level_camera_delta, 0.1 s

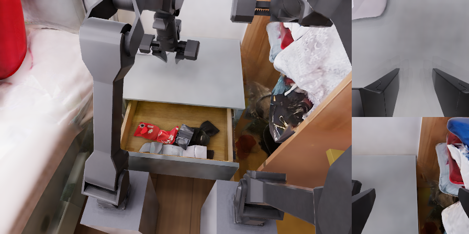R 207 264 442, 9 64 76, 99 -1 -11, 86. L -15 506 565, 8 97 21, 97 -3 -24, 34. Camera 879, 0 84 55, 100 0 0

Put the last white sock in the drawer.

R500500500500500500499 L489497549506500499500
